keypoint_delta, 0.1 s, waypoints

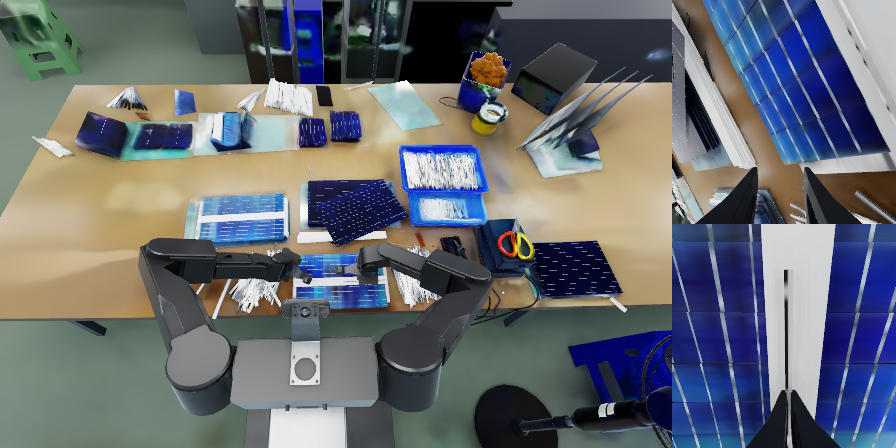R 118 1179 508, 0 100 0, -5 0 100, 2. L -122 1150 566, 36 76 54, -42 65 -64, 29. Camera 1197, 1 85 53, 100 -1 0

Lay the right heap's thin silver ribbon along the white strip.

R499499500500500505500500496 L501500500497502497500496503
